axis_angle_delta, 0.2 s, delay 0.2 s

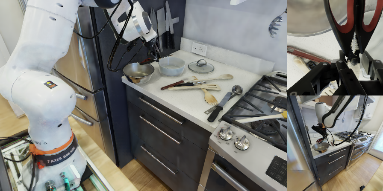R 697 258 142, 40 -14 -90, 83 46 30, 31. Camera -46 -506 630, 52 63 -58, 76 -65 -2

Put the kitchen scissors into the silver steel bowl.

position: -7.1 1.5 -0.2; rotation: -0.44 -0.71 0.56 1.9; gripper: 0.0
